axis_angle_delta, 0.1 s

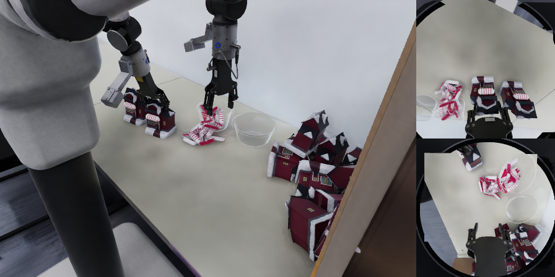R 376 -123 168, 0 -2 -100, 99 -15 0, 63. L 330 123 95, 34 10 -93, -33 94 -2, 61. Camera -115 -579 522, 58 59 -56, 72 -69 2

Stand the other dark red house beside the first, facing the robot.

right position: 0.0 0.0 0.0; gripper: 6.4
left position: 0.0 0.1 0.5; rotation: -0.32 0.95 -0.08 1.4; gripper: 7.0
